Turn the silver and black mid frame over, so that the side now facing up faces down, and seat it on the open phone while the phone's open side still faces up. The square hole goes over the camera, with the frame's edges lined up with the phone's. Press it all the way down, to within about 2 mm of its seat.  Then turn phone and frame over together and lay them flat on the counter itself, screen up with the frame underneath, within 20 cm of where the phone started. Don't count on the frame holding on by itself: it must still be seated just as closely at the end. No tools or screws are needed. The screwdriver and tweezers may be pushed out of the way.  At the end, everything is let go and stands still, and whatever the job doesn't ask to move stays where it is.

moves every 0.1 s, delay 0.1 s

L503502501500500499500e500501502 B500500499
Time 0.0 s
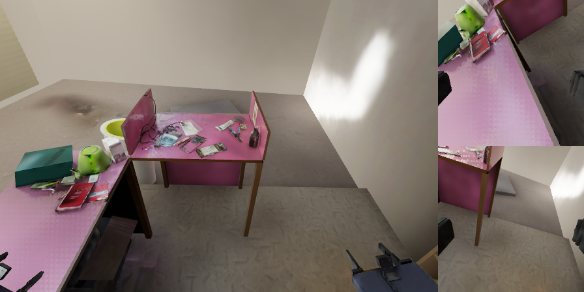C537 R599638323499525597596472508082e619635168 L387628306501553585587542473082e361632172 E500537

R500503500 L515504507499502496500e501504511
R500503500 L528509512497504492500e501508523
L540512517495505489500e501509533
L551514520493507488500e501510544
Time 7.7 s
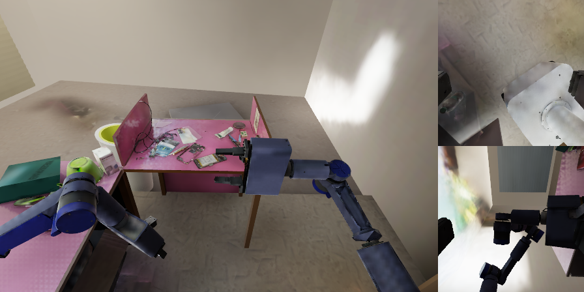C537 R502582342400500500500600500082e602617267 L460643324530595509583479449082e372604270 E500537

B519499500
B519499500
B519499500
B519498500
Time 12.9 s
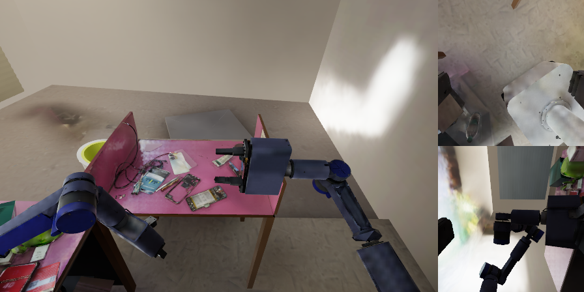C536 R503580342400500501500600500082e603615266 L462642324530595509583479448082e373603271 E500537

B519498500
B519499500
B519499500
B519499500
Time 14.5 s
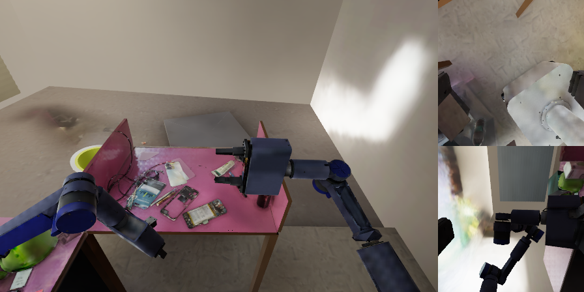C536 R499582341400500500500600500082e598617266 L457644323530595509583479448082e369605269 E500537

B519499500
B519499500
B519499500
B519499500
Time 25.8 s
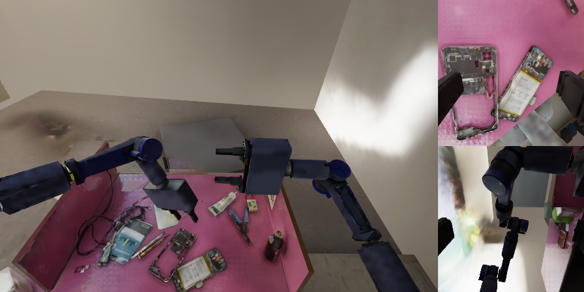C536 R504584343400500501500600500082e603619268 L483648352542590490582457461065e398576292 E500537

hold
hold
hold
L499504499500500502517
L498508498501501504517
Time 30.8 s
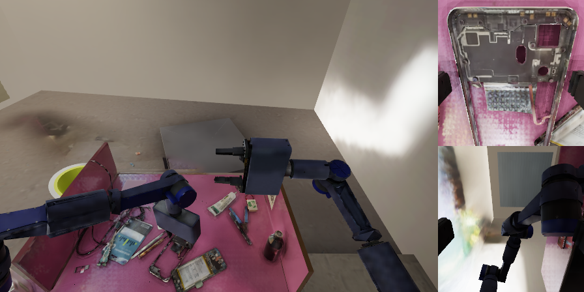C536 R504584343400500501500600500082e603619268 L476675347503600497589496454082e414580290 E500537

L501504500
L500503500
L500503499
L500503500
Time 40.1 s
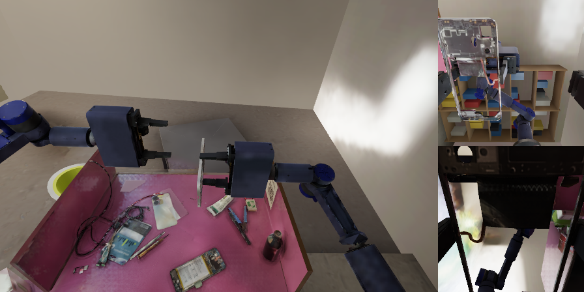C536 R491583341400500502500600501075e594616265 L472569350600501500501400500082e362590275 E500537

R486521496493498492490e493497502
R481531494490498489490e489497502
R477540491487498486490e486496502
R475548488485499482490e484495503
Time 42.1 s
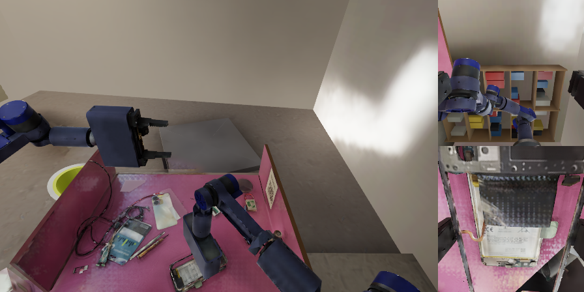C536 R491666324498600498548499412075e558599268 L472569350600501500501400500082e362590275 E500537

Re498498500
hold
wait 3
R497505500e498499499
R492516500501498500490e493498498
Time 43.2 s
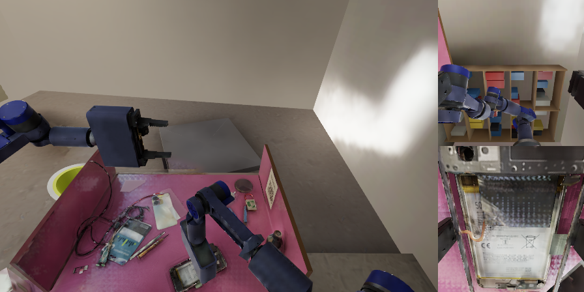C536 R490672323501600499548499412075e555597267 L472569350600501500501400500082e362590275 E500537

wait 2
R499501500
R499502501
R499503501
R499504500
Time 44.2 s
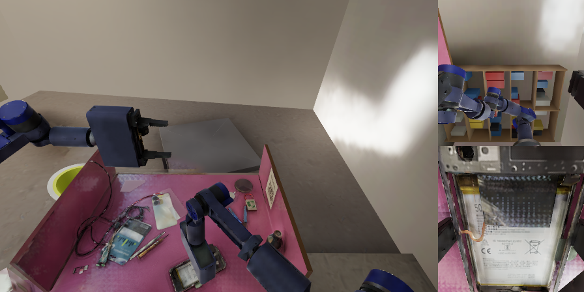C536 R489673324501600500548499412075e554597267 L472569350600501500501400500082e362590275 E500537

R500505500
R500504500
R500503500
R500504499
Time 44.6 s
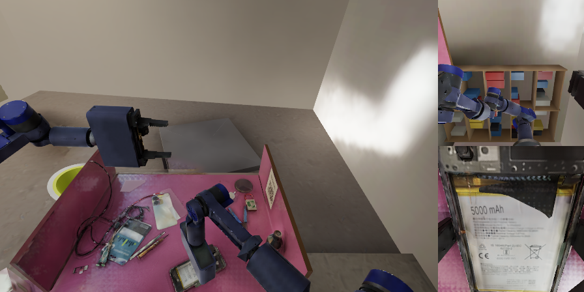C536 R489674324500600500548500412075e554597267 L472569350600501500501400500082e362590275 E500537

R500500500
R500500500
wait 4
R500494500
R500487500
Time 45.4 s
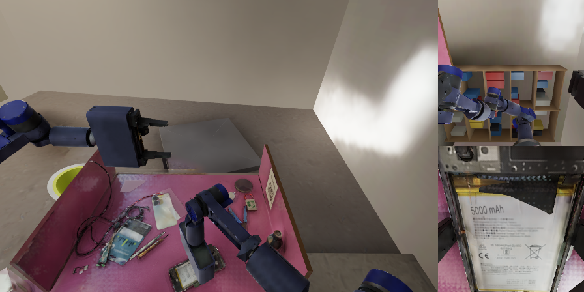C536 R489674324500600499548499412075e554597267 L472569350600501500501400500082e362590275 E500537

R500491500
R500498500
hold
hold
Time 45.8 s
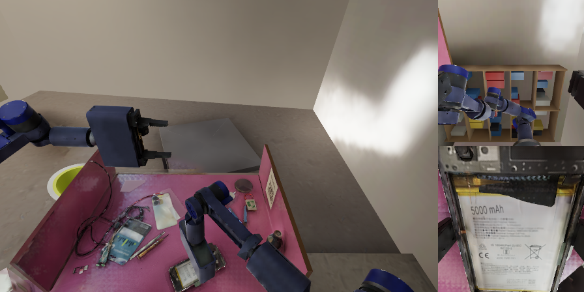C536 R489672324501600499548499413075e555597267 L472569350600501500501400500082e362590275 E500537

hold
R500495500
R499490500501500501490
R499480502503497505490
R499472504504495507490
R498469505506494510490
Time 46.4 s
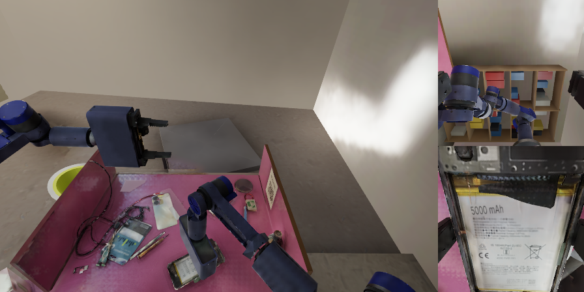C536 R488663325494600503551506414075e560601267 L472569350600501500501400500082e362590275 E500537

R496467506508492513490
R498467506508492514490
R498466506508492514490
R497467506508492514490
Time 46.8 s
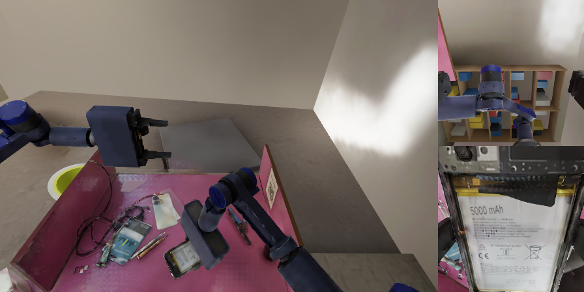C536 R487650327476596512558524422075e568607266 L472569350600501500501400500082e362590275 E500537

R497466507508492514490
R498466507508492514490
R497466506508492514490
R497466506508492514490
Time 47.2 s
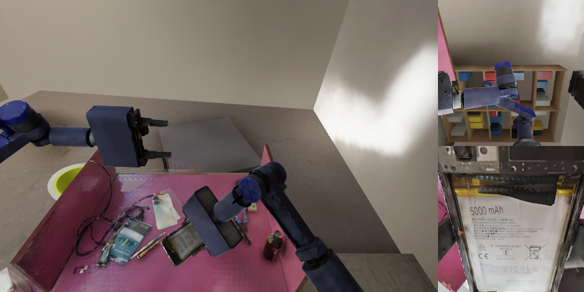C536 R485633330451585519559549436075e578613265 L472569350600501500501400500082e362590275 E500537

R497465506508492515490
R497465506508492515490
R497466506508492514490
R497465506508492514490
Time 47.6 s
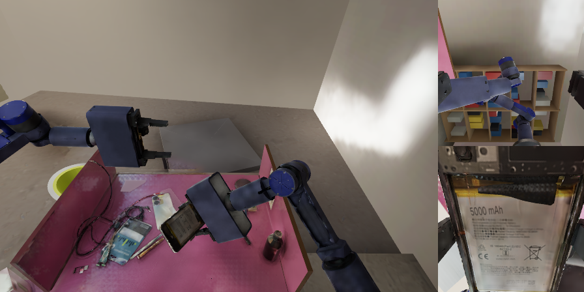C536 R483617332431569521554569451075e583615264 L472569350600501500501400500082e362590275 E500537

R497465506508492514490
R497465506508492514490
R497464506508492514490
R497464506508492515490
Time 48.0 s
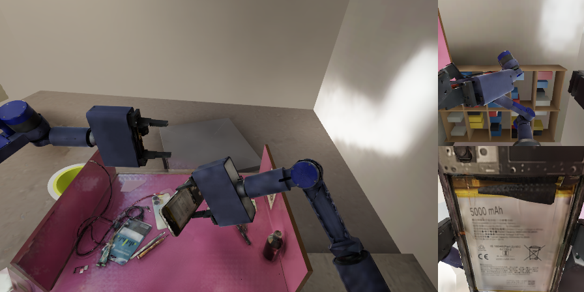C536 R482601334415550519542585468075e585616263 L472569350600501500501400500082e362590275 E500537

R497464506507492515490
R497465506507492514490
R497465506508492514490
R497464506508492515490
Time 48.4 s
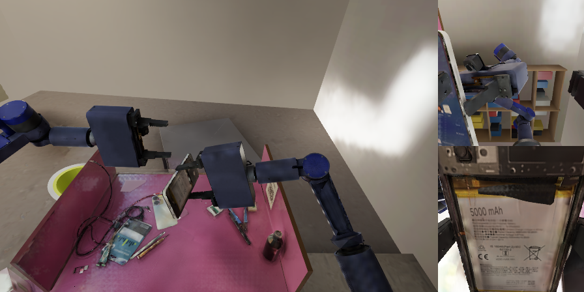C536 R481586337405528512526595484075e583615265 L472569350600501500501400500082e362590275 E500537

R497463505507492515490
R497465505507492513490
R497467505507492513490
R498476504505495509490
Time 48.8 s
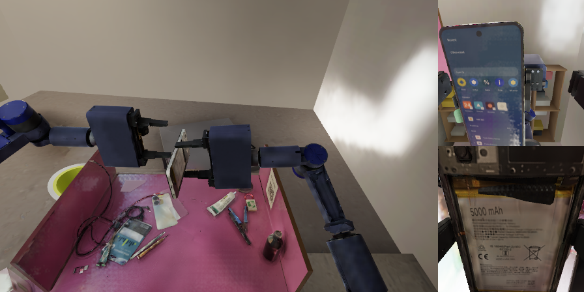C536 R479571339400507502507600498075e578611267 L472569350600501500501400500082e362590275 E500537

R499485502502497506490
R499492501501498503490
hold
hold
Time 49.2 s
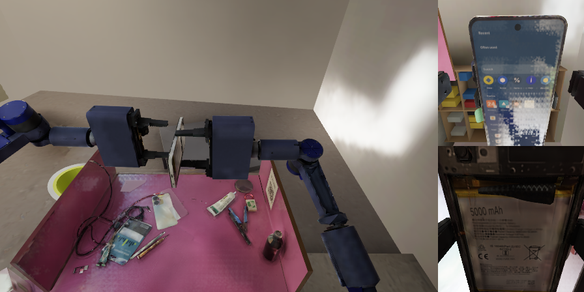C536 R479568340400502499502600500075e576609269 L472569350600501500501400500082e362590275 E500537

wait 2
L505499499e502502500
L514496498500499498500e505504500
L515496499499498497500e505504500
L507499499e502502500
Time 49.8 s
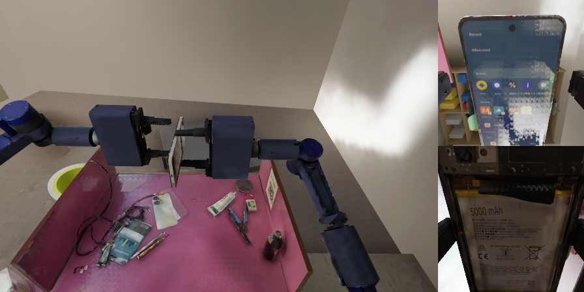C536 R479568340400502499502600500075e576609269 L476567350600499502499400500082e363591276 E500537

hold
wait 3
L502500500
L503501500
L503501500
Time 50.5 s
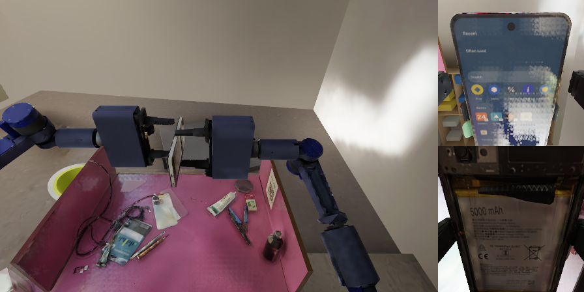C536 R479568340400502499502600500075e576609269 L477568350600498502498400501082e363591276 E500537

L503501500
L503500500
L503500500
L503500500
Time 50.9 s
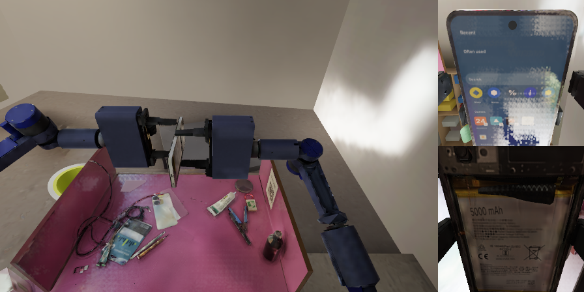C536 R479568340400502499502600500075e576609269 L478568350600498502498400501082e364591276 E500537

L503500500
L503500500
L504500500
L504500499
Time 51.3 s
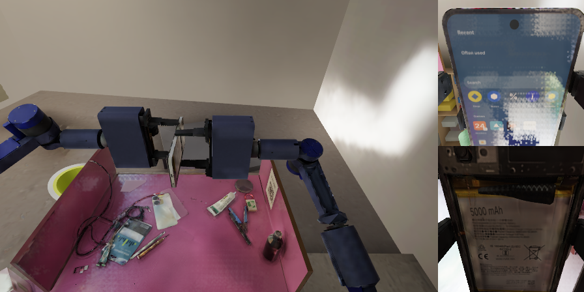C536 R479568340400502499502600500075e576609269 L479568350600498502498400501082e364591276 E500537

L503500499
L502500500500501500482
L501500500500501500482
L500500500500500500489
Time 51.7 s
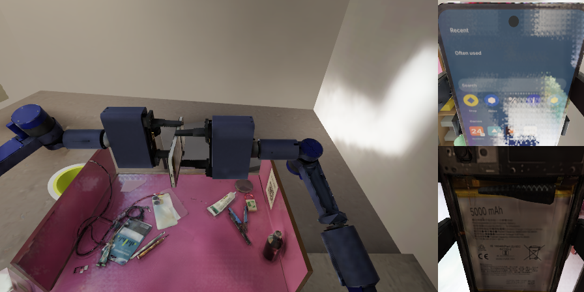C536 R479568340400502499502600500075e576609269 L481568350600498501498400501076e365591276 E500537

L500500500500500500489
L500500500500500500489
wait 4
R500500500500500500514
R500500500500500500508
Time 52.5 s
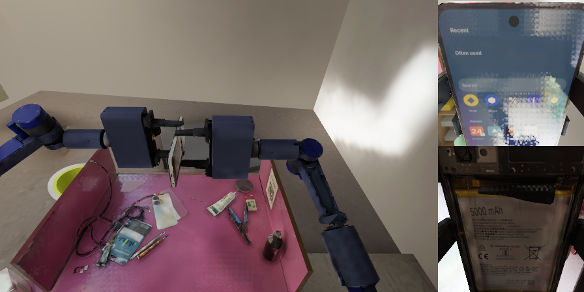C536 R479568340400502499502600500078e576609269 L480568350600498501498400501076e365591276 E500537

hold
hold
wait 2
R505500500
R509500500
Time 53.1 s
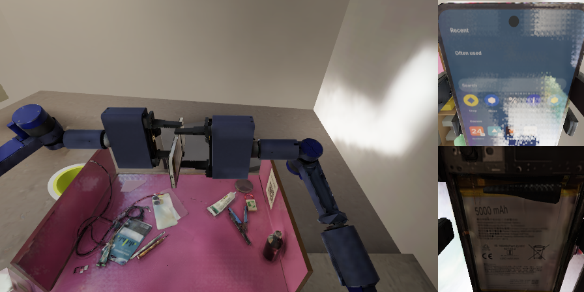C536 R479567340400501499501600500082e576609269 L481568350600498501498400501076e365591276 E500537

R510496500
R512493500
R512493500
R512494501
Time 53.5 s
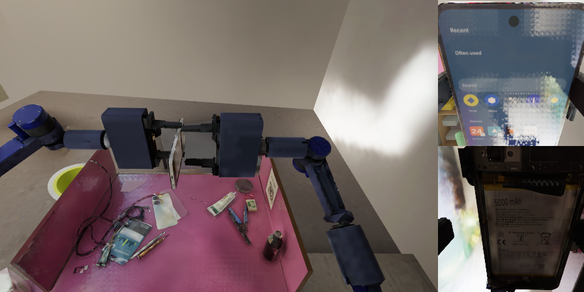C536 R484565340400501499501600500082e578609269 L481569350600499501499400501076e365591276 E500537

R512494501
R508495500
R521484500
R536472501
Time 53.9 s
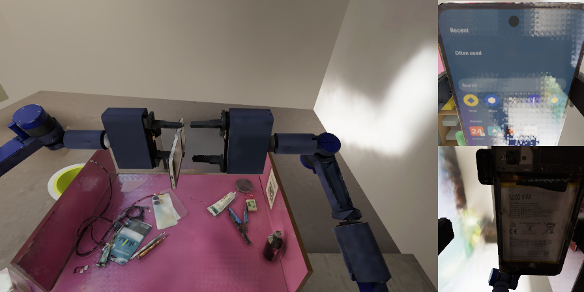C536 R490561340400501499501600500082e581608271 L480569350600499501499400501076e365591276 E500537

R530476502
R519484501
R509493500
R503499500
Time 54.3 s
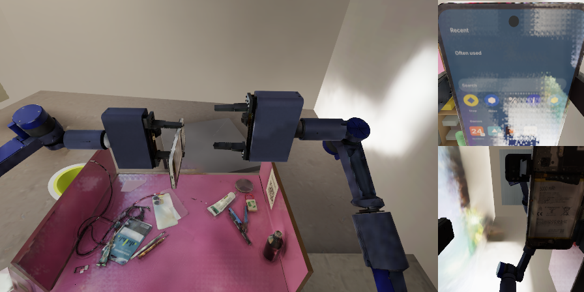C536 R500553340400501499501600500082e586606274 L481569350600499501499400501076e365591276 E500537

hold
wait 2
L505507499500501502490e502500501
L516527494501503508490e508498504
L530552488502506516490e515495508
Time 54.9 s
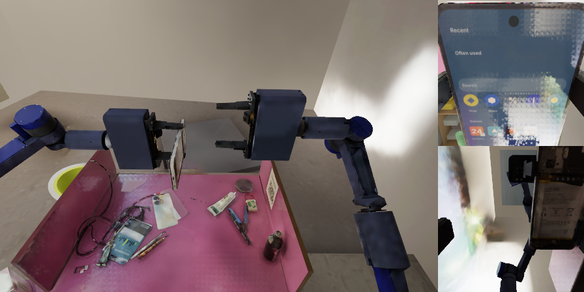C536 R500553340400501499501600500082e586606274 L482571349600501500501400500076e367591277 E500537

L537575482502509523490e522492512
L536592477504511529490e528490514
L528603474506512533490e532488514
L515607475508513537490e536487514
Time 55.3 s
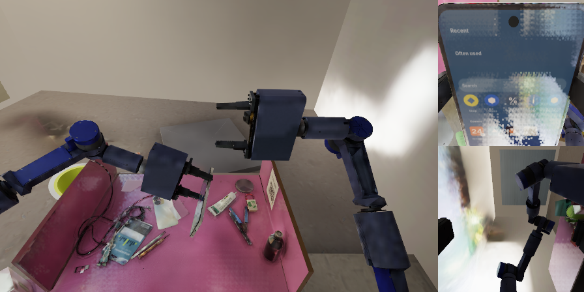C536 R504555342400501499501600500082e590608276 L501616341588545486544411491076e383589284 E500537

L498605481510514539490e540486513
L482595489512514539490e540485511
L469580498513513538490e539485509
L461562508514512536490e537486507
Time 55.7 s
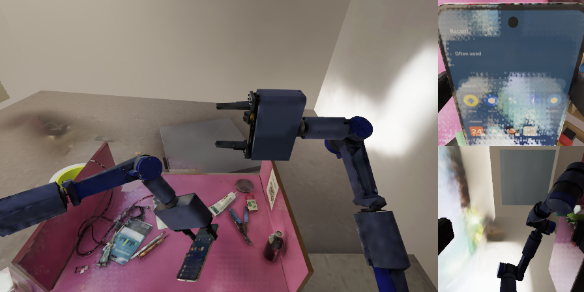C536 R504555342400501499501600500082e590608276 L494658335543589484582454466076e398584289 E500537

L460543515514511532490e534488504
L465527517512509527490e528490502
L473515516510506520490e521492501
L485506511506504511490e511495501
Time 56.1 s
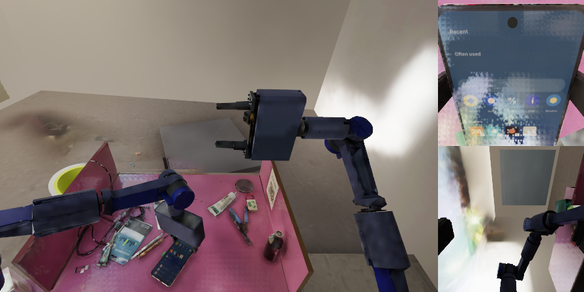C536 R504555342400501499501600500082e590608276 L480671341506600496587493451076e409580290 E500537

L495501504502502504490e504498500
hold
hold
hold
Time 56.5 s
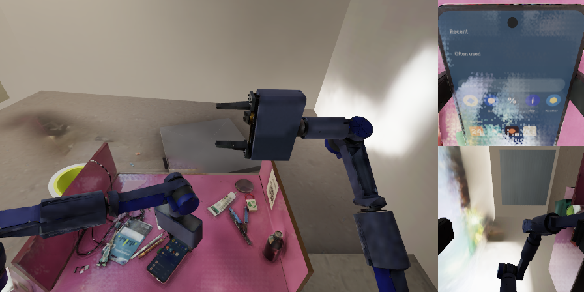C536 R504555342400501499501600500082e590608276 L477672343499600500586501448076e412579290 E500537

hold
L500506501e501503499
L500517501e504509497
L500518500e503510496
L501509499e500505498
L500503499
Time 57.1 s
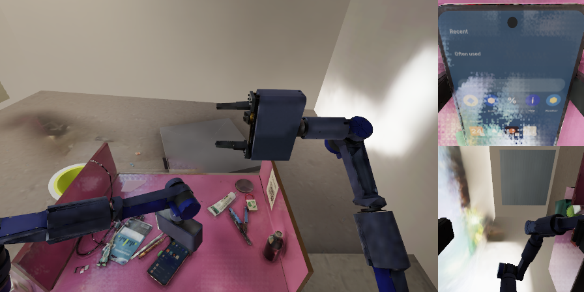C536 R504555342400501499501600500082e590608276 L477677343499600500586501448076e414581289 E500537

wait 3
L500501500
L501502500
L500503500
L500503500
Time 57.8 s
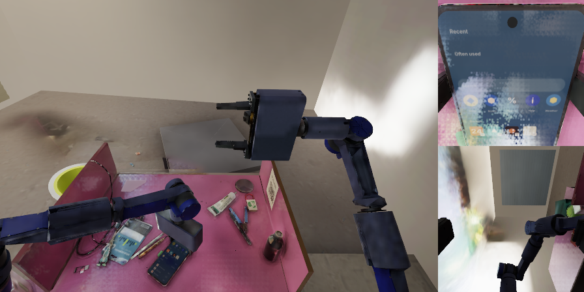C536 R504555342400501499501600500082e590608276 L477677344499600500586501448076e414582289 E500537

L500503499
L500504499
L500500500
L500500500
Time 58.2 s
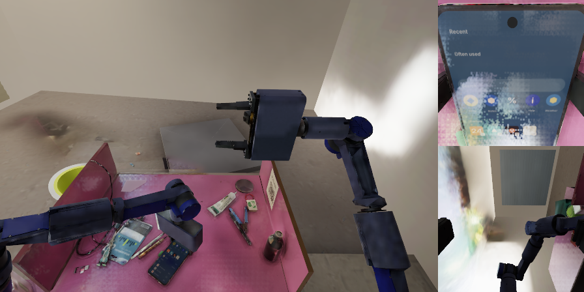C536 R504555342400501499501600500082e590608276 L477678344499600500585501448076e414582289 E500537

hold
L500500500
L500499499
hold
L500500500500500500514
L500501500500500500507
hold
